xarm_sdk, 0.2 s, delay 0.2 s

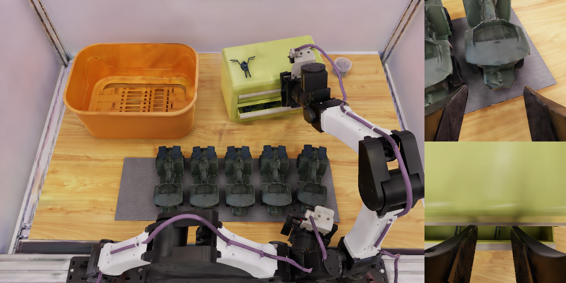R 490 -194 132, 84 18 -51, 20 -98 0, 37. L 129 -214 64, 92 -31 -22, -32 -95 -1, 64. Camera -183 21 969, 51 2 -86, 1 -100 -1
right.set_servo_cartesian([489.6, -193.6, 132.4, 180.0, -59.6, 11.8])
right.set_gripper_position(366)
left.set_servo_cartesian([128.7, -214.3, 63.9, -177.4, -77.3, -21.3])
left.set_gripper_position(638)

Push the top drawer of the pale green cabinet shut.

right.set_servo_cartesian([491.4, -193.6, 135.3, 179.7, -60.5, 11.9])
right.set_gripper_position(362)
left.set_servo_cartesian([128.7, -213.3, 60.9, -175.5, -77.2, -23.1])
left.set_gripper_position(647)
